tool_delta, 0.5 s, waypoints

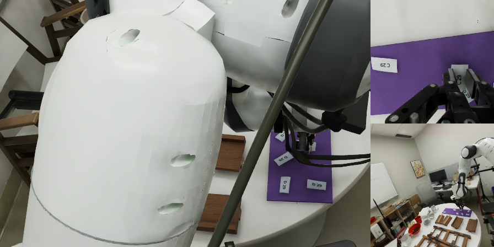R 63 807 509, -1 100 1, -29 1 -96, 20. Camera 853, -19 79 59, 97 23 0

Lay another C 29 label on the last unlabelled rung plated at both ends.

R304567464499501498487
